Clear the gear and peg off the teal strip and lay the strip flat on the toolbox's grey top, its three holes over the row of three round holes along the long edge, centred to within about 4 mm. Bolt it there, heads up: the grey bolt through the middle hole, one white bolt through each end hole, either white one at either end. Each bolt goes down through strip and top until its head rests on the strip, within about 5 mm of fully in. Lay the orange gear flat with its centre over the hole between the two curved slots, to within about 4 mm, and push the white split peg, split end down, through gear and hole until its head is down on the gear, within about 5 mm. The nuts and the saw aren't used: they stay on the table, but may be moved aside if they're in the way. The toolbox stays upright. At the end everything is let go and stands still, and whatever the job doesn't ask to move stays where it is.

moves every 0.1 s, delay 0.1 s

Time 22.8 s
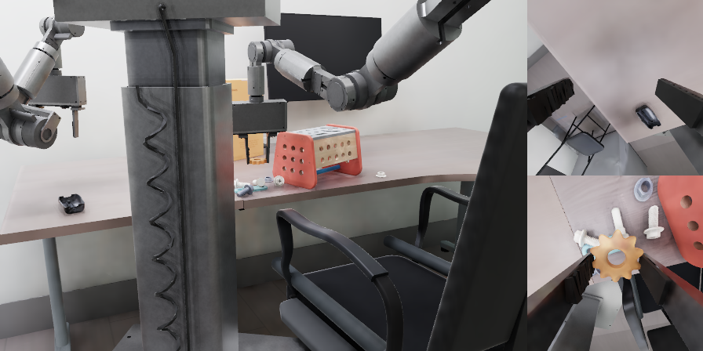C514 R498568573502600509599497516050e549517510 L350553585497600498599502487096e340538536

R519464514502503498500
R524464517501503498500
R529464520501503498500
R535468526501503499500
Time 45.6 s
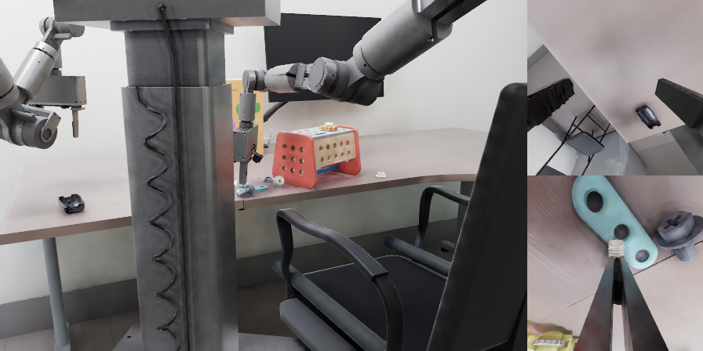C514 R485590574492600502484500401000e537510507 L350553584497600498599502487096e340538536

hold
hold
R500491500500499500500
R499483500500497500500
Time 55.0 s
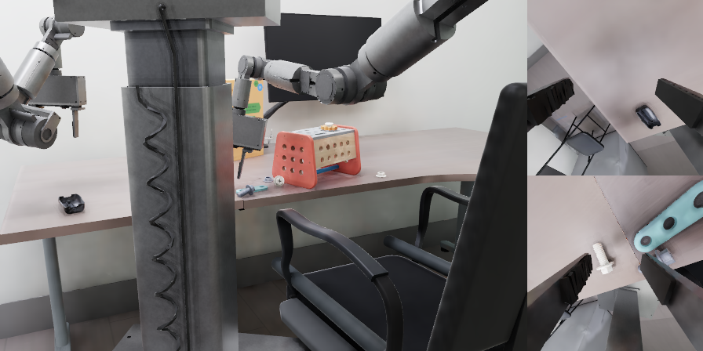C514 R478579566485599497596513475055e542514508 L350553584497600498599502487096e340538536

R525495512498534491500
R524496511499531492500
R521496511500529493500
R517504508500523495500e504497506
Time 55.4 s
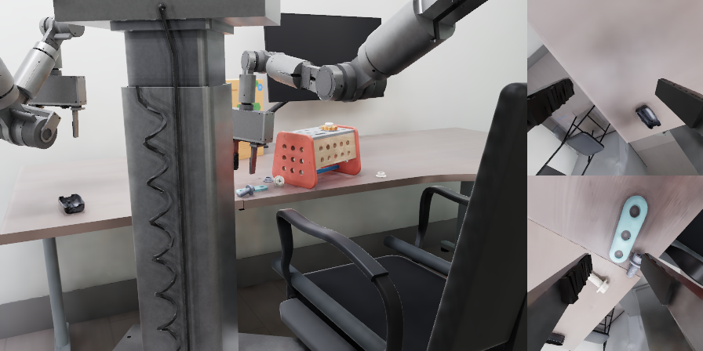C514 R489577571497600500573502432055e542512509 L350553584497600498599502487096e340538536

R512510506500516496500e505499505
R508513504500509497500
R502512501500503499500
R501507500
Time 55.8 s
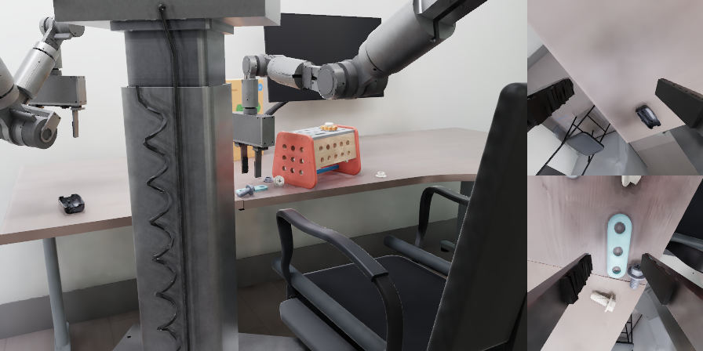C514 R492582573500600500562500421055e543511511 L350553584497600498599502487096e340538536

hold
hold
hold
R500504499500501500492
R500508499500502500492
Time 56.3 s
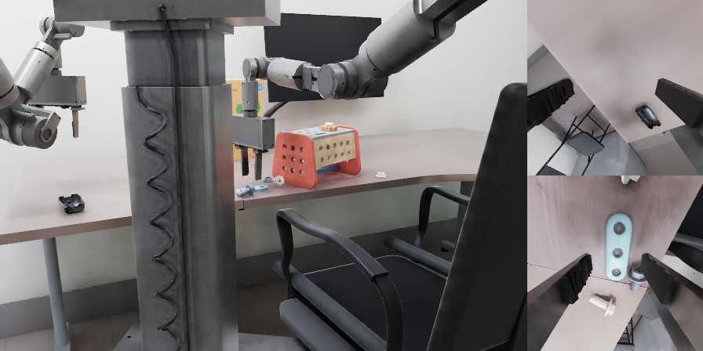C514 R492583573500600500561500421050e543512510 L350553584497600498599502487096e340538536

R501514499500503500500
R501518499500503500500
R501517498
R501513499
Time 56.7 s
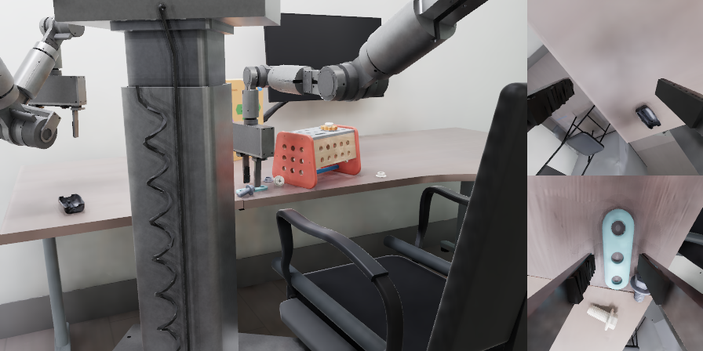C514 R492590572500600500558500419048e543513510 L350553584497600498599502487096e340538536

R500509500
R500506500
R500502500
hold
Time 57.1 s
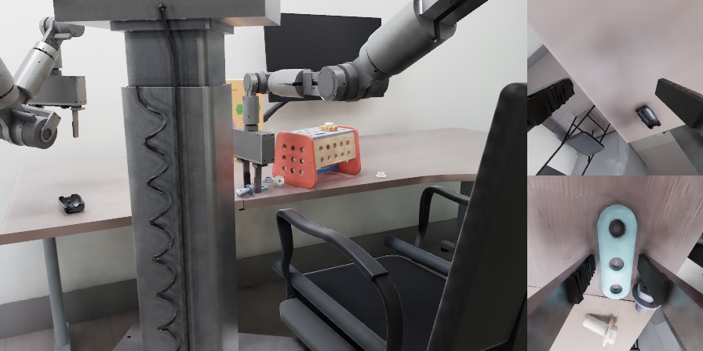C514 R493593572501600500558500419048e543513510 L350553584497600498599502487096e340538536

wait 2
R500500500500501500495
R500500500500501500495
R500500500500500500491
R500500500500500500491
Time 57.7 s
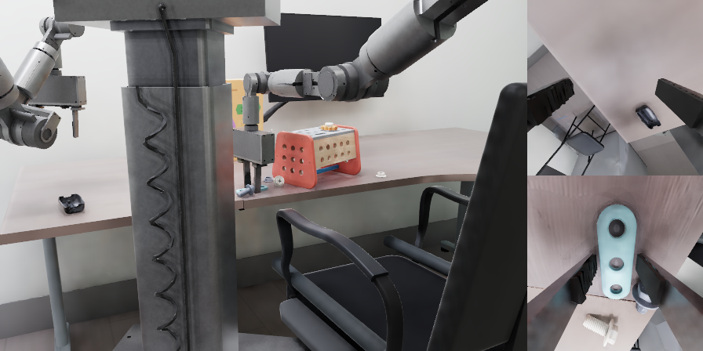C514 R493593572500600500558500418039e543513510 L350553584497600498599502487096e340538536

R500500500500500500491
R500500500500500500491
R500500500500500500491
R500500500500500500495
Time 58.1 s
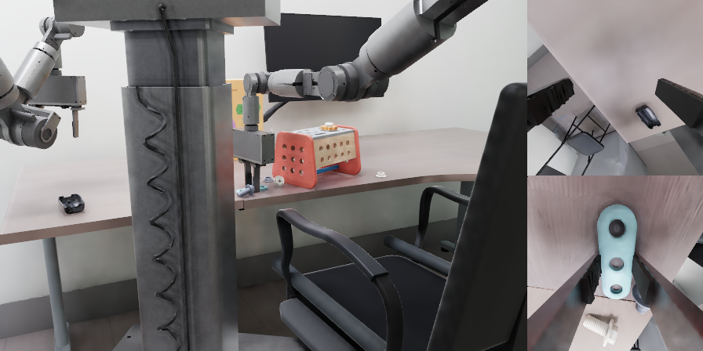C514 R493593572500600500558500418032e543513510 L350553584497600498599502487096e340538536

R500500500500500500495
R500500500500500500495
R500500500500500500505
R499491502
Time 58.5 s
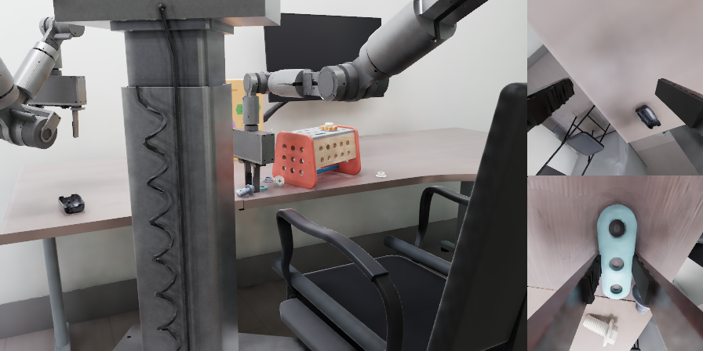C514 R493593572500600500558500418032e543512510 L350553584497600498599502487096e340538536

R499483504
R502466509501499501500
R505452513
R511442516502499501500
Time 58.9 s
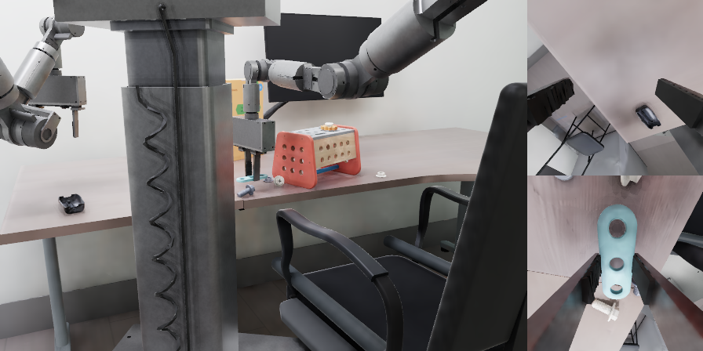C514 R494579575500600500559500419033e544510513 L350553584497600498599502487096e340538536

R516435518503498501500
R521437520503497502500
R524438522503497502500
R532447528503497502500
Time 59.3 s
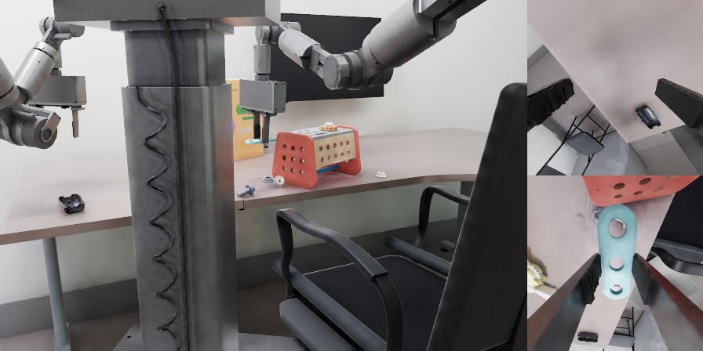C514 R502551583498600504562504422033e549505520 L350553584497600498599502487096e340538536

R538456534503496503500
R546476539504496503500
R552493543504495503500
R550506540503495503500e527498510
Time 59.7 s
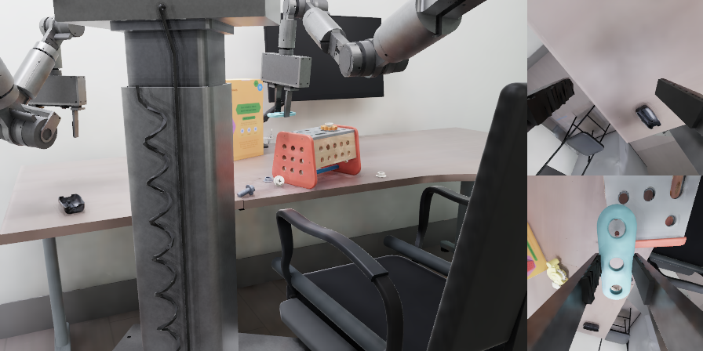C514 R521540599492599509568511427033e559500528 L350553584497600498599502487096e340538536

R545513536503496503500e522500506
R531520524502498502500
R523522517502499501500
R512519509
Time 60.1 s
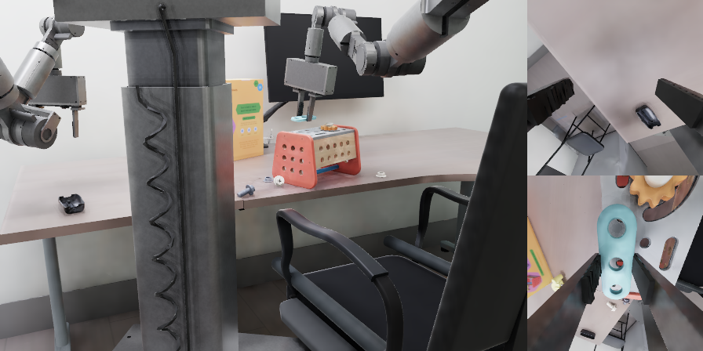C514 R535547611489599512570517431033e567500531 L350553584497600498599502487096e340538536

R505515503
R502508501
R501502500
hold
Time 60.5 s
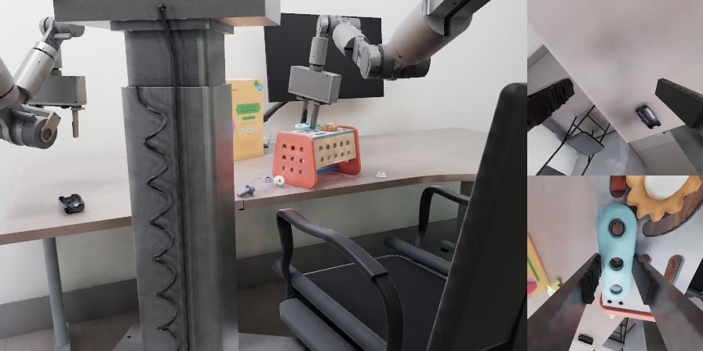C514 R536551612489599512570517431033e569501530 L350553584497600498599502487096e340538536

hold
R500502500
R500503500
R500504500
R499504500
R500503500
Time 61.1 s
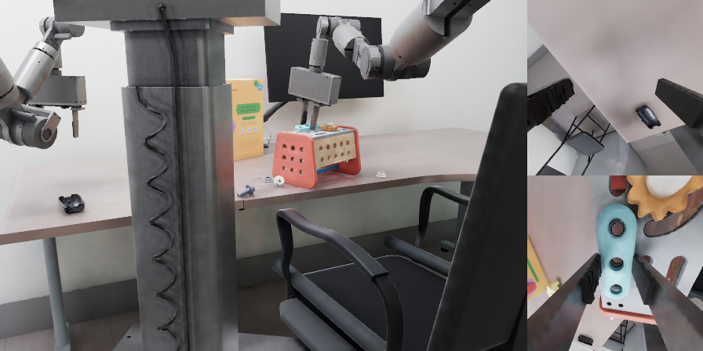C514 R536553612489599512570517431033e569502530 L350553584497600498599502487096e340538536

hold
hold
hold
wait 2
R500500500500499500514
